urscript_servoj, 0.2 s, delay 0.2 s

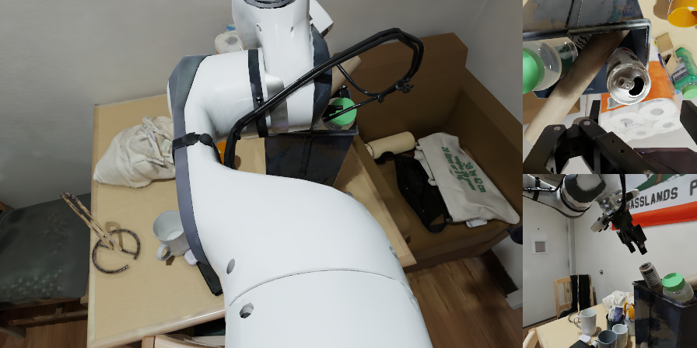R joints -6 -6 -5 -107 -8 133 12, 642 -144 478, 50 -18 -85, 35 94 1, 76. Camera 149 0 919, 56 -13 -82, -23 -97 0
servoj([-0.1030, -0.1012, -0.0861, -1.8701, -0.1323, 2.3173, 0.2064])
rq_move(35)

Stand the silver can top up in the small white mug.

servoj([-0.1133, -0.0550, -0.0888, -1.8971, -0.1266, 2.4016, 0.1899])
